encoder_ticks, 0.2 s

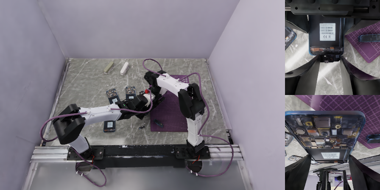R joints 32 118 90 -67 -10 76, 280 -55 62, -14 12 -98, -70 -72 1, 71. L joints -59 93 57 -14 -10 -10, 230 -18 89, 49 -46 -74, -69 -72 -1, 40. Camera -181 10 954, 52 -3 -85, -1 -100 3
2414,3391,3076,1289,1935,2918,71,1381,3101,2691,1893,1931,1930,40

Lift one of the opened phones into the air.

2414,3391,3076,1289,1935,2918,31,1385,3110,2697,1904,1939,1941,35
